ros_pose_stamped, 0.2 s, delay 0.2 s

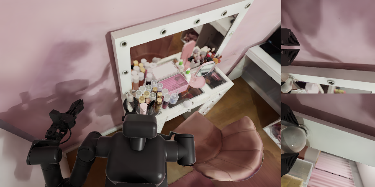R 445 78 129, 99 12 8, 10 -95 29, 60. L 267 356 378, 94 -22 -27, -23 -97 -1, 7. Camera -169 -7 1225, 52 0 -85, 4 -100 2
right_pose: {position: {x: 0.4455, y: 0.0779, z: 0.1286}, orientation: {x: 0.663, y: 0.142, z: 0.732, w: 0.063}}
right_gripper: {position: 0.0597}
left_pose: {position: {x: 0.2668, y: 0.3560, z: 0.3779}, orientation: {x: 0.791, y: -0.094, z: 0.600, w: 0.067}}
left_gripper: {position: 0.0073}

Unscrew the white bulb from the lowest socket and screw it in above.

right_pose: {position: {x: 0.4442, y: 0.0742, z: 0.1300}, orientation: {x: 0.555, y: 0.269, z: 0.760, w: 0.204}}
right_gripper: {position: 0.0495}
left_pose: {position: {x: 0.2668, y: 0.3560, z: 0.3779}, orientation: {x: 0.792, y: -0.094, z: 0.600, w: 0.068}}
left_gripper: {position: 0.0072}
